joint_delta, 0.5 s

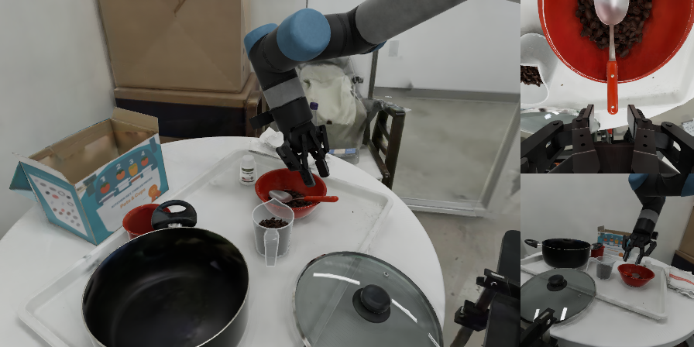R joints -208 -48 80 -91 -100 -16, 552 -192 125, -52 8 -85, -16 -99 0, 40. Camera 288 400 544, 47 -69 -55, -83 -56 0

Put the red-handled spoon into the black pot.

R494503550445492487500
